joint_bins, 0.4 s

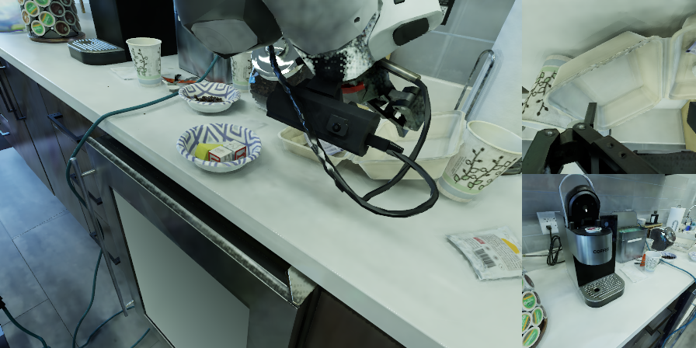R joints -65 44 31 -85 29 163 -71, 662 -546 120, 72 -12 -68, 12 99 -5, 84. Camera 218 -685 302, 64 52 -57, 67 -74 7

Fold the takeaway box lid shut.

113 153 151 148 129 127 98 244
